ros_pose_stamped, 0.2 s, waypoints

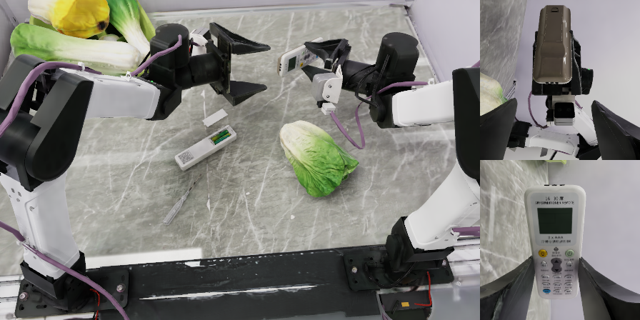R 411 -174 161, 47 87 -12, 32 -4 95, 49. L 375 -70 181, 35 -92 -17, 30 -6 95, 86. Camera -130 9 715, 48 -4 -87, -8 -100 0
right_pose: {position: {x: 0.4110, y: -0.1737, z: 0.1611}, orientation: {x: 0.291, y: 0.691, z: 0.658, w: 0.066}}
right_gripper: {position: 0.0489}
left_pose: {position: {x: 0.3754, y: -0.0698, z: 0.1806}, orientation: {x: 0.727, y: 0.234, z: 0.033, w: 0.645}}
left_gripper: {position: 0.0857}

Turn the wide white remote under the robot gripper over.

right_pose: {position: {x: 0.4106, y: -0.1742, z: 0.1664}, orientation: {x: 0.289, y: 0.690, z: 0.660, w: 0.069}}
right_gripper: {position: 0.0353}
left_pose: {position: {x: 0.3773, y: -0.0766, z: 0.1823}, orientation: {x: 0.725, y: 0.234, z: 0.033, w: 0.647}}
left_gripper: {position: 0.0862}
